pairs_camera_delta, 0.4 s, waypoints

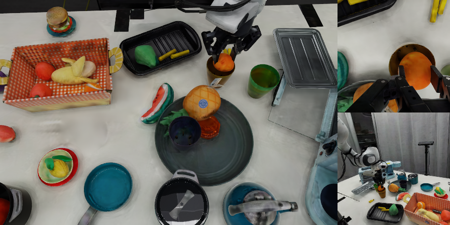R 145 -143 634, 1 43 90, 99 -13 6, 41. Camera 617, -1 -45 -89

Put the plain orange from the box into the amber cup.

position x=+0 y=+4 z=+18 rotation rx=-1.2 ry=+0.0 rz=+0.1 grip=-40
